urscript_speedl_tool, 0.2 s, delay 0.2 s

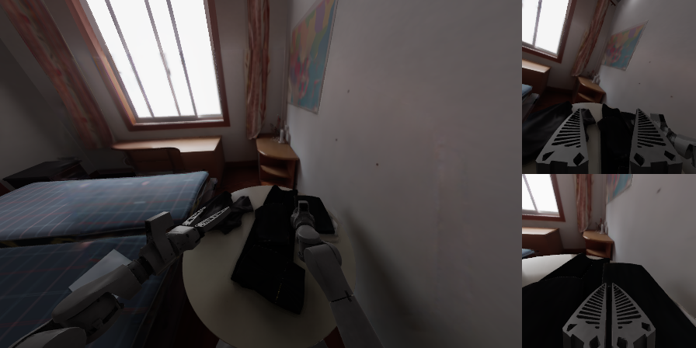R 199 596 566, 17 45 88, 99 -8 -15, 9. L -179 407 390, 46 14 87, 84 -37 -39, 119. Base. Camera 668, -1 54 84, 100 2 0

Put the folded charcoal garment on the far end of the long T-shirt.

speedl(in_tool([0.087, -0.049, 0.056, 0.04, 0.01, -0.02]), a=5) # right
rq_move(255) # right
speedl(in_tool([0.000, 0.000, 0.000, 0.00, 0.00, 0.00]), a=5) # left
rq_move(2) # left
set_base([0.000, 0.000, 0.00])
